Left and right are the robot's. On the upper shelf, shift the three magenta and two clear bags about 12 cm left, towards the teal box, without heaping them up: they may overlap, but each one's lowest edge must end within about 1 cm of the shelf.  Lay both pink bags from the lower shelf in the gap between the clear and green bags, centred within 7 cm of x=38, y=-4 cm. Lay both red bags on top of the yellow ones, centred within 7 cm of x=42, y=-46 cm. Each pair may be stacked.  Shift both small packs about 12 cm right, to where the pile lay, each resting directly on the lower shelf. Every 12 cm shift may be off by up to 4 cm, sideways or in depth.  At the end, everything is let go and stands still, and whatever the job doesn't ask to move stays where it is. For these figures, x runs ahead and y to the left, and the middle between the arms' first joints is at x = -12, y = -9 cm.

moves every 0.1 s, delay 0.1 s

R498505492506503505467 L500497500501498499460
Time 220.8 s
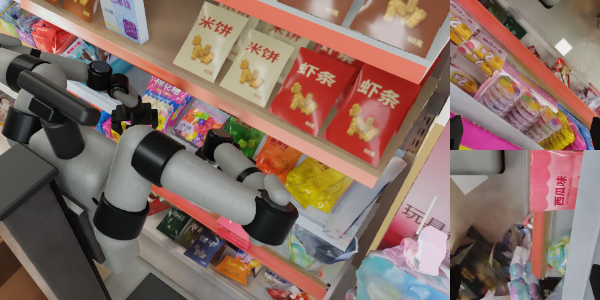C550 R504760429500600500558500581089e518673353 L432762482499600498401498486089e350674469

R495510483512507510467 L501495497502496497460
R493526475514515516480 L502491497505494495460
R491538477515520520500 L502489496506492494460
R491544483514523521500 L502486497507491492462e496479487
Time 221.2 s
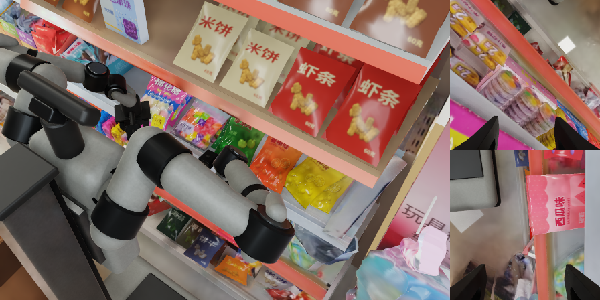C550 R501766426485597521568494573055e516671345 L432760481502600502402503480031e349671467

R494546486512525521500 L501485499508490492478e496478485
R489545491513524522500 L503480503510490492500
R488545492513524522500 L505479505511490491500
R487545492513524522500 L503483496508491491500
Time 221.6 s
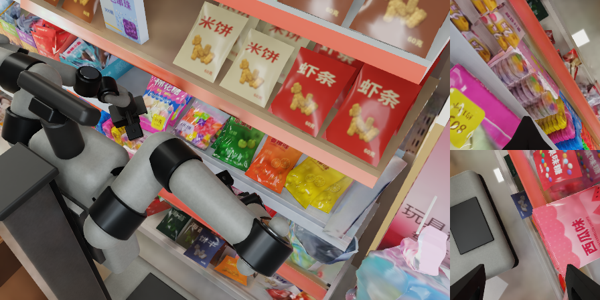C550 R500783424470582549588504547055e516678342 L432755481511598514407515466000e347664462

R484544493514523522500e501546506 L505481500509490491500
R485545494514523522500e497554505 L508481502508490490500
R485545496514523522500 L508484499506491489500
R486539499514523523500 L507487500504492488500
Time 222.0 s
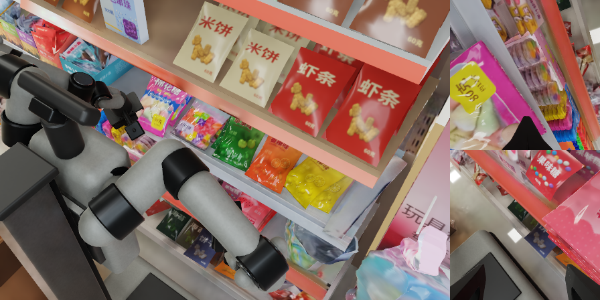C550 R497801421469559575595525519055e515696343 L432749481520594527416530455000e347659457

R484536496513523524500 L507489500503492488500
R489526498513523524500 L506490501503492487500
R491517499512523525500 L505492500502492487500
R495511500512523525500 L505492501502492488500
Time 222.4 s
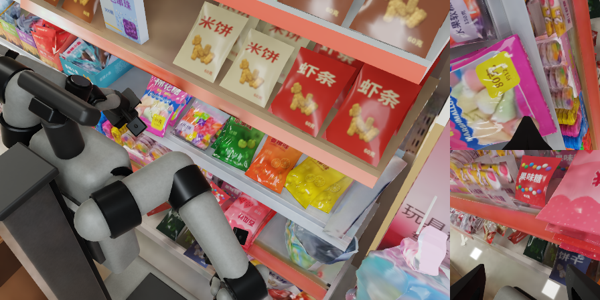C550 R494812421482534592584554496055e507718342 L435745482533588534428547448000e346656455

R497510500511523524500 L503493501502491488500
R497510499511522524500 L504493500501491487500
R497509499512522524500 L504493500501492487500
R498510499512523525500 L503493501502492488500
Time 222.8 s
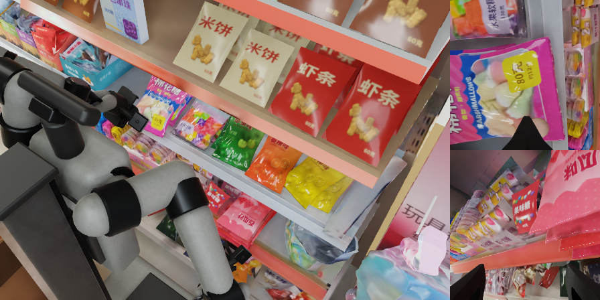C550 R495815422505515599558580485055e498730339 L437742483544580541445560442000e346656454

R496511499511523525500 L502495499501491488500
R495510500511522525500 L502497498500492489500
R495508502513522525500 L503497498500493490500
R498507502512521523500 L503497498500494491500
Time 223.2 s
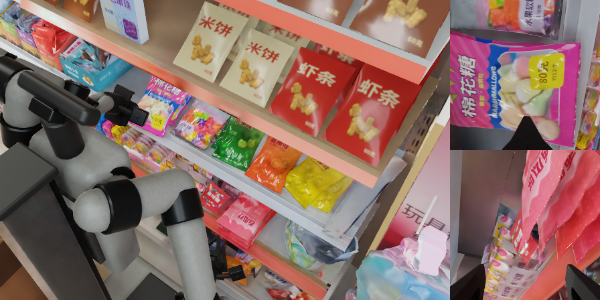C550 R496820421533506594523596486055e487738336 L438739485551570550463570439000e346657454

R497507501511520521500 L503497497500496492500
R496503501507511513500e478509493 L503498497500498495500
R496500501502504505500e486504494 L503499497e504497502
R497500500 L502499497e504497501
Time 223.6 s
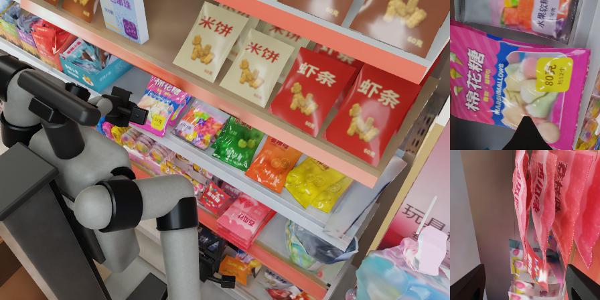C550 R497822422551504586499600496055e479742335 L438738485553566553472573438000e346658455

R498500500 L502498499
R498501500 L502499499
R497501500 L502499499
R498500499 L501499499
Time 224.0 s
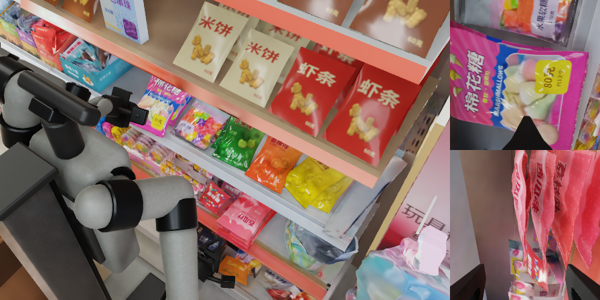C550 R496822422552505585498600495055e478743334 L439738484554566553472573437000e347657455

hold
hold
hold
hold
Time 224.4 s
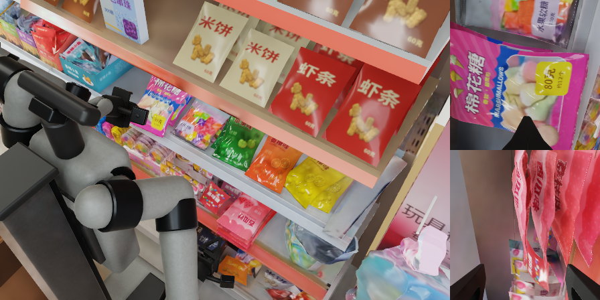C550 R496822422552505585498600496055e478743335 L439738484554566552472573437000e347657456

R507503508500498500500 L511502513501500499500
R513505516500496500500 L521503526502500497500
R517504522501495499500 L529505535503500495500
R519501525502495499500e499508511 L528510533501500495500
R513501515501497499500e493507504 L530510534502501495500
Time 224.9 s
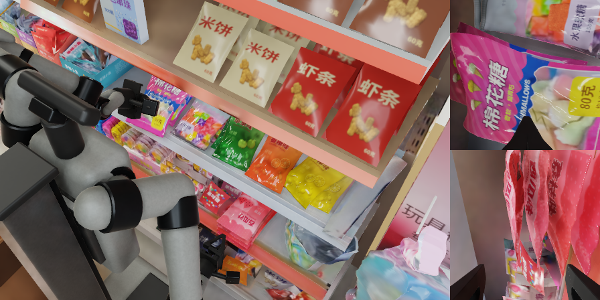C550 R499824426548506587497600495055e480743337 L446738494557561555476576440000e352660462

R504500504 L530509535502501496500
R492504498 L530509534502500496500
R493503499 L530509534501500495500e516530519
R497500502 L526513529500501496500e512533516
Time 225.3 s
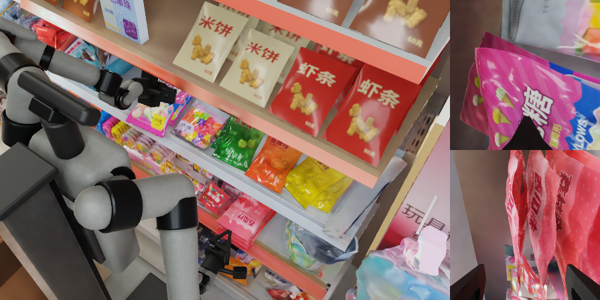C550 R503824429547505588499600495055e478745338 L460739512562553558483581444000e361668472

R498500502e492503498 L520519524500501498500
R498500502e491503497 L509527513
L505525506
L502522504e499525503
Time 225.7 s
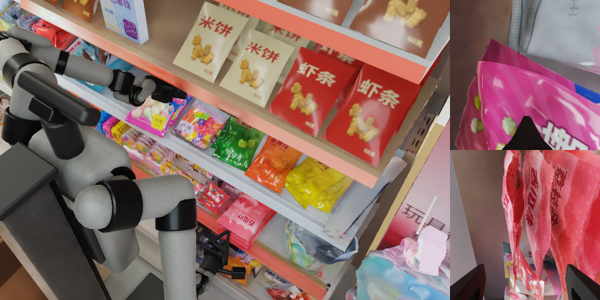C550 R502825429546505589498600495055e476746338 L467746521564550558485582445000e366679477

R502498501 L499524505e497528502
L487523507
L477518512497500503500
L468517520497499504500
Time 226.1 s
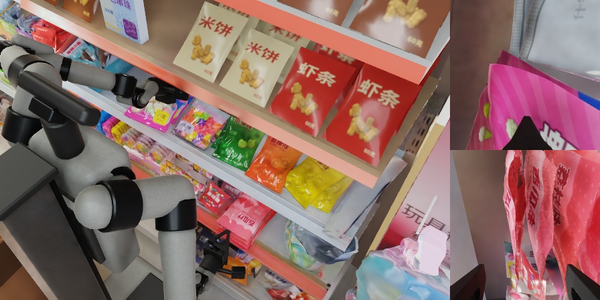C550 R502824430546505589498600495055e476746338 L469747523568546557488584447000e365685477

Re493502497 L463517525498497505500e482501493
Re492502497 L462517526499496505500e482503493
L463518522498497505500
R498501500 L466517520498499504500
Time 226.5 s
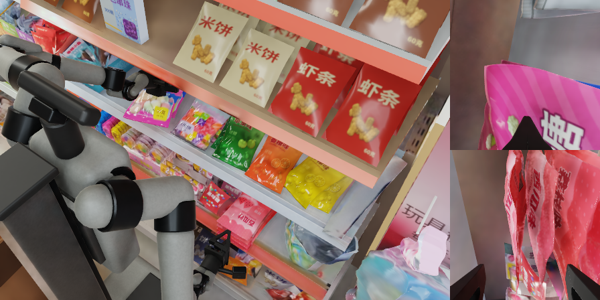C550 R503824430546505589499600495055e475746337 L460748532568546557488584447000e360683475

L462516525498498505500
L460517526498497506500
L462517524498497505500
L463517523498497505500e489503496
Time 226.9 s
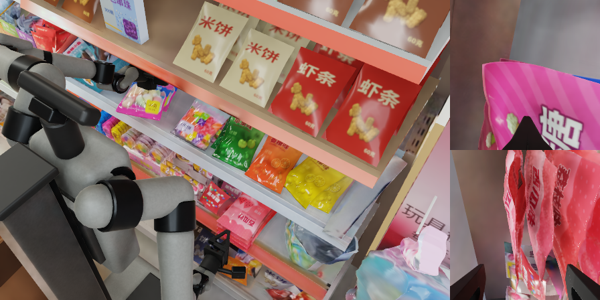C550 R502824430546505589498600495055e474746337 L452748540568546557488584447000e357681474

L463518523498497505500e490504496
L461520521498497505500
L464519519497498505500
L470519514497498506500
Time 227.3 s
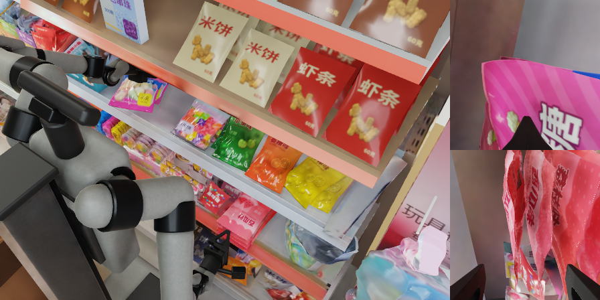C550 R502824430546505589498600495055e474746337 L444747548569545557488584448000e354682473

L478519506498497505500
L485518499497498504500
L487518498497498504500
L487517499497498504500
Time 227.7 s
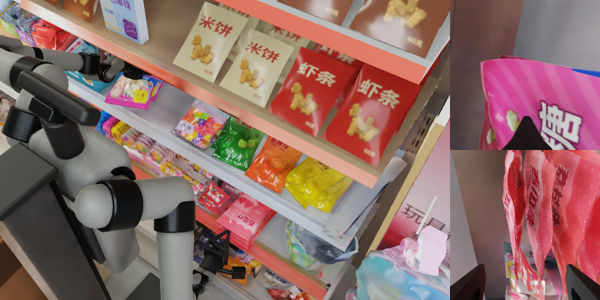C550 R502824430546505589498600495055e474746337 L440748551568546558488584448000e354681473

L487517498497498504500
L487517498498498504500
L487518499497498505500
R506499507500501500500 L488507495498498502500
R512498513500502500500 L489497492498499499500
R516497518 L491488489498498496500
R520496520 L497481488498499494500
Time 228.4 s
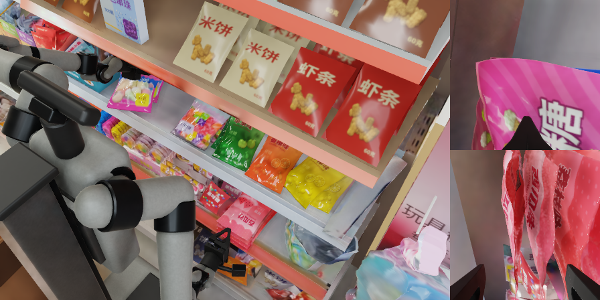C550 R504824433547506588497600495055e474747339 L438746549568545558490584447000e352679472

R518499517 L512486476494498493500
R514500514 L526490465490498492500
R508501508 L534499455485498491500
R504501502 L535503454484497491500
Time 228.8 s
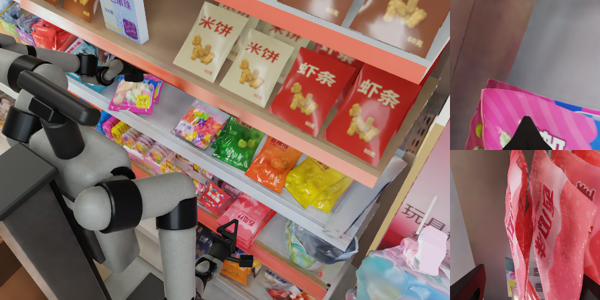C550 R509823439547505588498600496055e476748343 L443741540571543556499580440000e351676470

R502502499 L537503454484496491500
R502502499 L539504452483496491500
R502502499e496502499 L540506457482494491500e511528510
R502501499e495502499 L540509461481492492500e514541511
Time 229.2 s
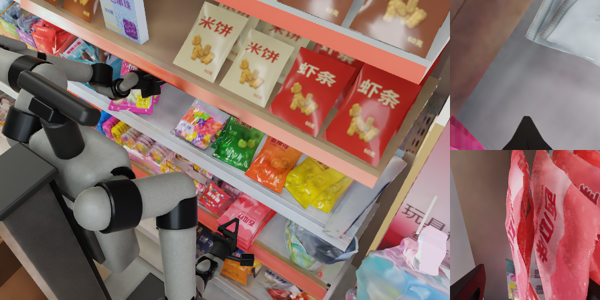C550 R510823440547505588498600496055e476749343 L460742520574545550515560422000e354683472

L541515465478489492500
R496503498 L541520467475487492500
R498501499 L541527465471484491500e548652453
L542534457467485491500e573635432
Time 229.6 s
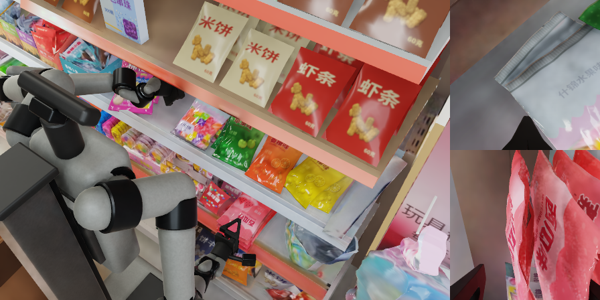C550 R511823440548505588499600495055e475749343 L474741513572547551532542415000e359707474

L546523463470484489500e588602423
L549511470472483488500e597570421
L535517479479488492500e568540440
L520522488487493496500e535518462
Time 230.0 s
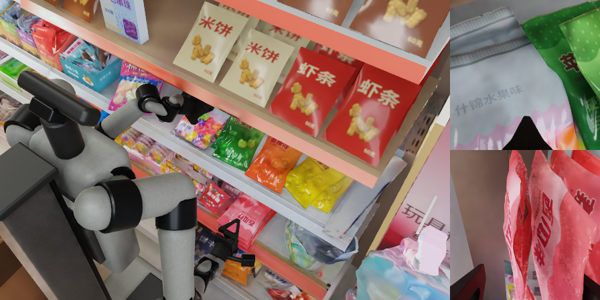C550 R510823439548505588498600495055e475749343 L492751499569556545553501415000e389748449

L507525495495498500500
L503525498
L496520504
L489521509e495505489
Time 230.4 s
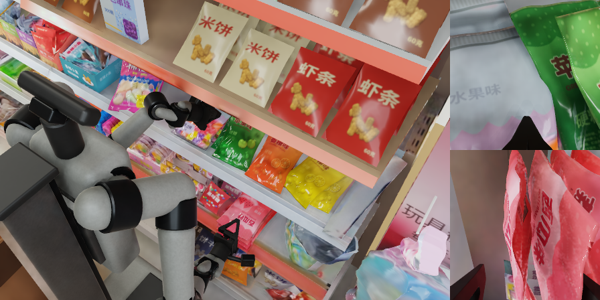C550 R510823439547505588498600495055e475749343 L496757498570556544557494418000e396752440

L482518515498501502500e495505490
L474516520498499504500
L471515524500498505500
L472516523500498505500
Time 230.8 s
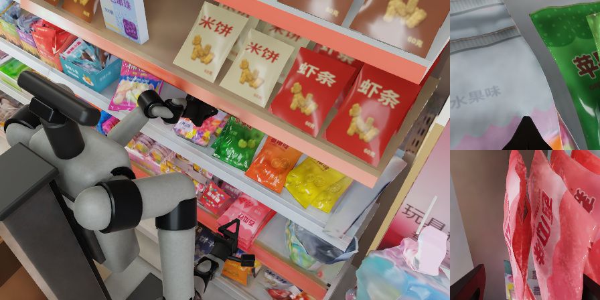C550 R510823439547505588498600495055e475749343 L492758503573555542554492416000e394753439

L482507512499498505500
L491499503499498505500
L501492496499499504500
L510485492
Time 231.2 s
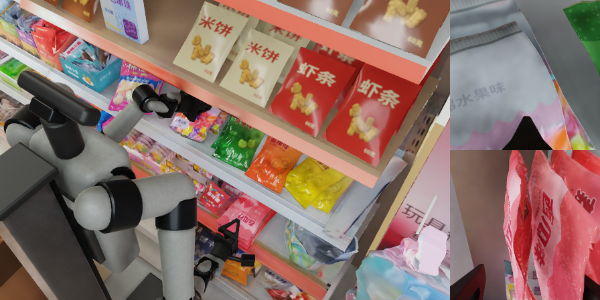C550 R510823439547505588498600495055e475749343 L488758507570558543556494418000e393752441

L521487487500500500500e526500492
L528491486501499499500e530501487
L528498484
L523501486499499500500
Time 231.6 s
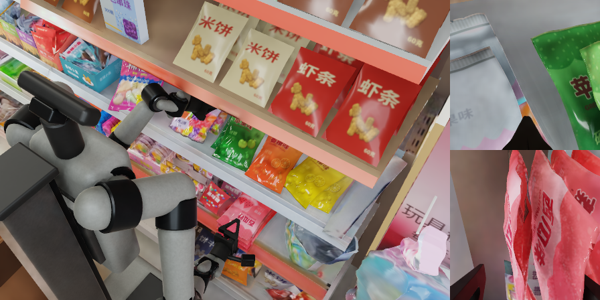C550 R510823439547505588498600495055e475749343 L496752503569557544557494418000e402752439

L511500495
L504500498
L499502501
L499502501
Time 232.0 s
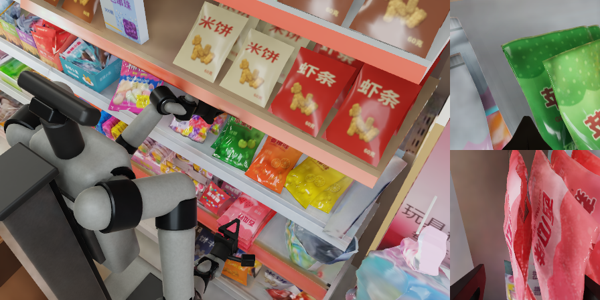C550 R510823439547505588498600495055e475749343 L501752500569557544557493418000e406752438

L499502501
L499503501
L499502500
hold
hold
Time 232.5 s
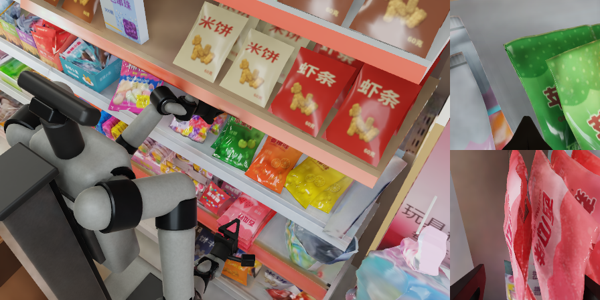C550 R510823439547505588498600495055e475749343 L501753500569557544558494419000e407752438

hold
R500500500500501500460 L506509508498499503500
R500500500500501500460 L512517515496497506500
R500500500500500500460 L512518517496496506500
R501500500500500500479 L510512515497496505500
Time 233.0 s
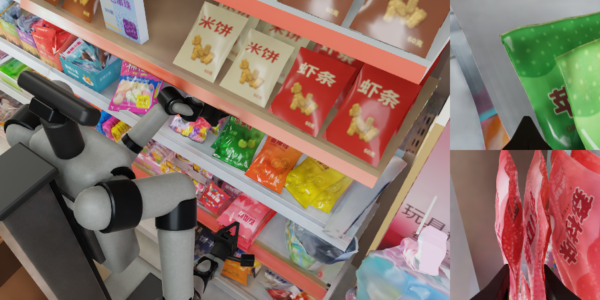C550 R510823440548505588498600495021e475749343 L503758502565562543559494419000e409751438

R501499500500500500492 L506516508497497504500e520496492
R501500500500500500494 L503516505497496503500e517498488
R501499500500500500494 L494511504496496501500
R501500500500500500494 L483506509498494501500
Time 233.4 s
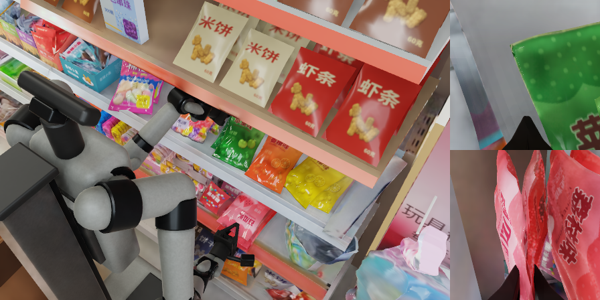C550 R510824440548506588498600495007e474749343 L506764506559567545564495423000e417749437

R495495493503500498494 L475502515499493500500
R490490485505500497494 L473502515499493500500
R481485466509499494494 L471505515499493501500e498505491
R476484452511499491494 L472506513498493502500e499504490
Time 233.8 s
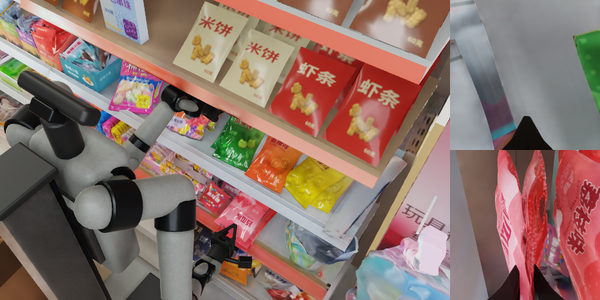C550 R507820436548499588500600501007e473748340 L498763511556566550570495429000e416750436

R473485444511499490494 L472507513498493501500
R470484445512498491494 L471506515498492501500
R472478448513498491494 L470508515498492502500
R473474450514498490494 L470509514498493502500
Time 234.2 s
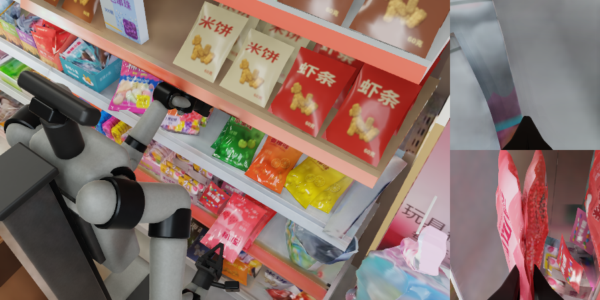C550 R496814414545478586513598518007e468744329 L490762517552566554576494435000e416751433

R479461461514497490494e504482479 L478509508498495502500
R482450471513497490494e513477477 L486510502498498503500
R492441485512497490494 L492510499498499503500
R495440492510497492494 L492509500498499502500e501501495
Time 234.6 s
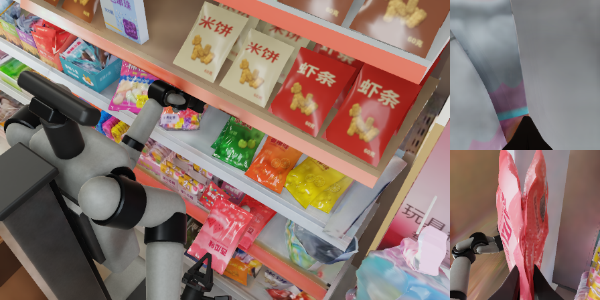C550 R489796401538455581525589537007e469737321 L485762520550566557579494438000e415751433

R498447495508498493494 L493509500
R498456496507498494494 L494508498
R498477497503499497494 L494508498
R498493499 L495507498
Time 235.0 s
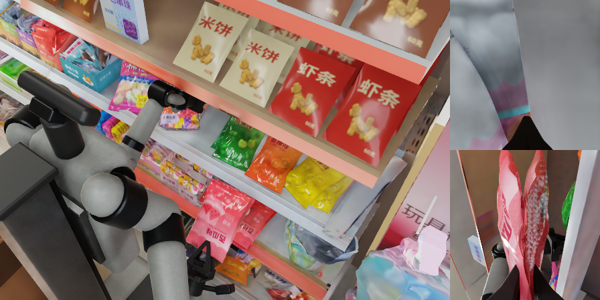C550 R489776399531443576533582548007e477728315 L485762520549566557579494439000e415751432

R499501499 L495507499
L495507499
L495507499
R499500498 L495507499
R499500499 L495507499
L496506499
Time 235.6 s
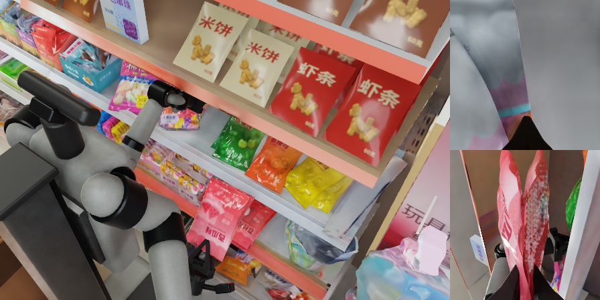C550 R488775399531443576533582548007e479727315 L485763520549566557579494439000e415751432

L496506499
L495507499
L496506499
L501500493500500501500
L506494486
L498478484509509495500
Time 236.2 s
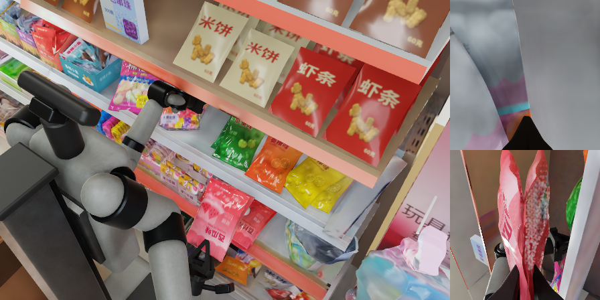C550 R488775399531443576533582548007e479727315 L484762520549566557579494439000e416751432

L491462486517518487500
R501488514497497501494e523490506 L474462484521523487500
R501476528494495502494e540480512 L465474477520524490500
R505463543492492503494 L454485473518523494500
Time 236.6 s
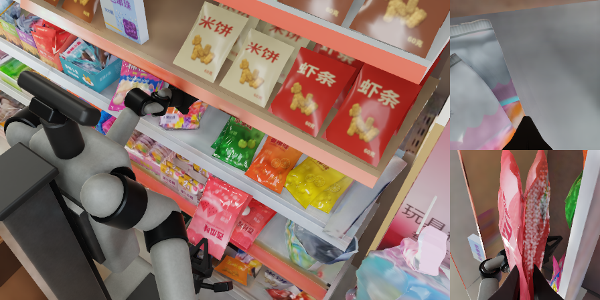C550 R487773402531446579530584546007e484724317 L478750512569546556563500422000e393754432

R508459548491491502494 L443487470518524496500e329314626
R504459548490490504494 L423483471519524495500e365263621
R501461547490491504494 L402485470517524496500e406239602
R496464550491492503494 L382493471515523497500e441242578
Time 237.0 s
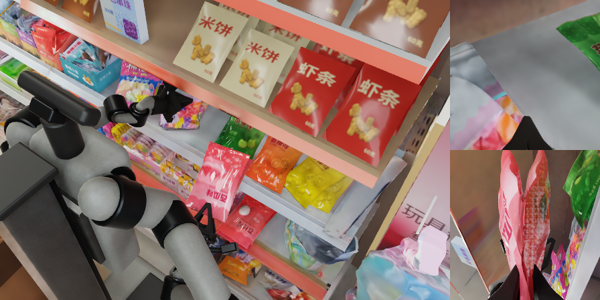C550 R489758420525459588520591536007e501713324 L473748504583531546543515411000e357736449

R492466553491493503494e515487520 L366494475515521498500e469259554
R489470558493497503494 L359491486514517499500e489291532
R487468564497499500494 L357488497515513501500e500330510
R479476561497501503494 L385480505513507502500e505379496
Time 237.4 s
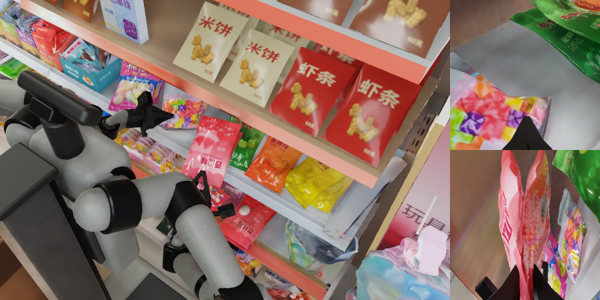C550 R484748441520476595513597522007e505712331 L454751491593522529524524406000e343697464

R475484557495502504494 L431478509509503503500e504433490
R476487559495502504494e484550547 L486482508505502499500
R479484561495502504494e489542560 L509490500501502497500
R494488559494504503494 L505496497
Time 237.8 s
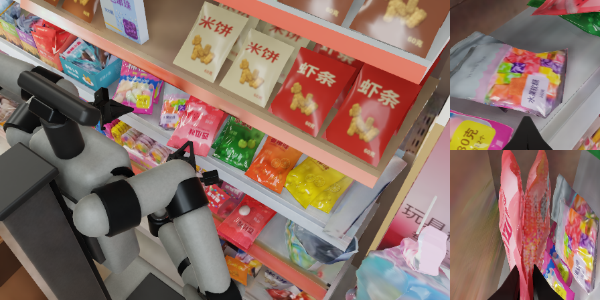C550 R473746463523489597506599510007e497732343 L430747494593522528520534408000e343670463

R505493554492506505494 L503497497
R513504547489507506494 L504497497
R518509544488507506494 L503498498
R515511530490505505494e509495540 L502498498
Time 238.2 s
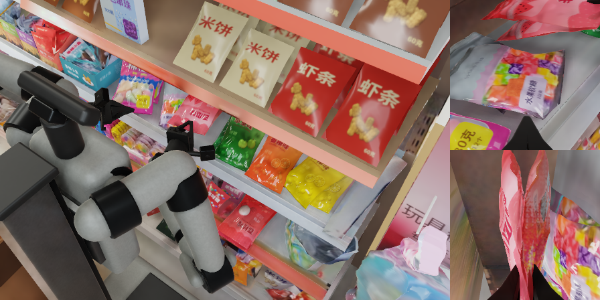C550 R475748483531506595499600494007e493741363 L430747494594522527519534408000e343670463

R508514517490502505494e514488529 L501498499
R502520508488500503494
R500524505488500504494 Le498503495
R499521501491500504494 Le498503495
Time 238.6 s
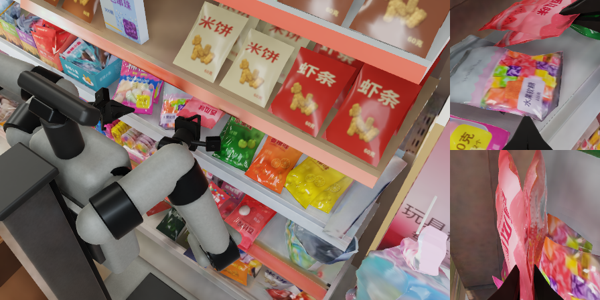C550 R479751491535517592494599484007e496739374 L430747493594522527519533407000e343670463

R498517497493499503494e505495504 L502497504503501499500
R498516496494499502494e504496502 L502497503
R498516496495499501494
R498516496495500501494
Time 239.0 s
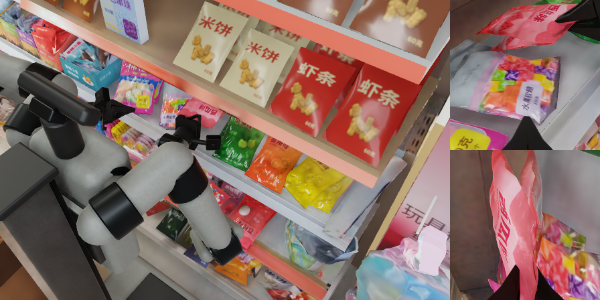C550 R479751491534520592492598482007e498737376 L431746493594521526518533408000e343670462

R498516496495500501494
R498516496495499501494
R498515496495499501494
R498515496495500501494
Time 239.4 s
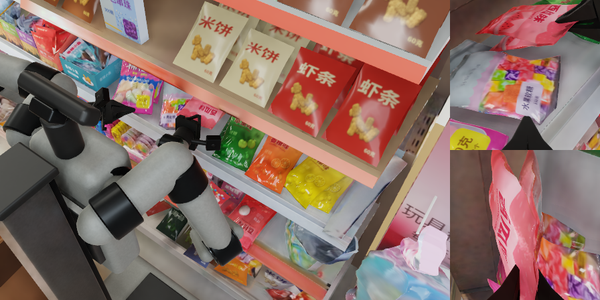C550 R479752491534520592492598482007e498737376 L431746493594521526519534408000e343670462

R499515496495500501494
R498515496495499501540
R498515496495499501540
R499511497496500501534
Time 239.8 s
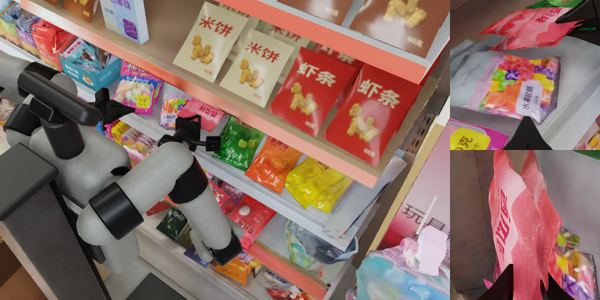C550 R479754491534522591492597479026e498737376 L431746493594521527519534408000e343671462

R498502500499499501514
hold
hold
hold
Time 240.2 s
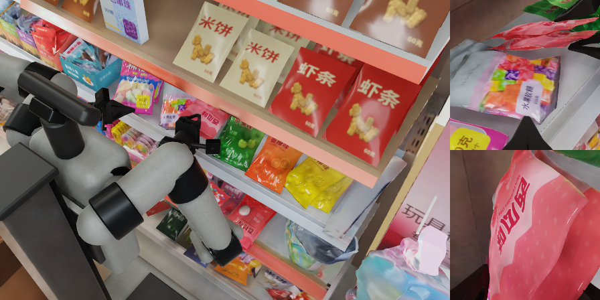C550 R479756490533525591491597476050e498737375 L431746493594521527519534408000e343671462

hold
R495499488501499499500
R490499476502498499500
R488499466503498499500
